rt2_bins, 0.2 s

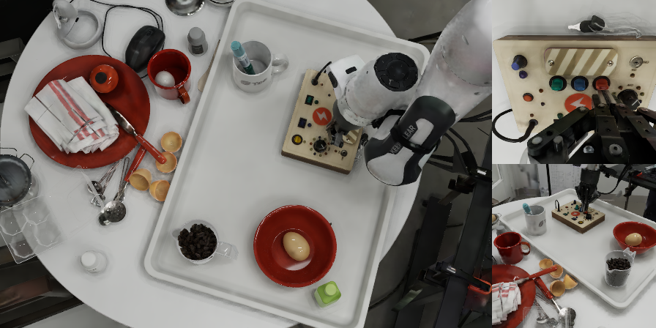R 485 -136 62, 20 1 -98, -5 100 0, 0. Camera 485 363 1427, 10 -26 -96, -94 -35 0

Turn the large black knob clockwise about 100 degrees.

0 128 128 128 128 128 128 254
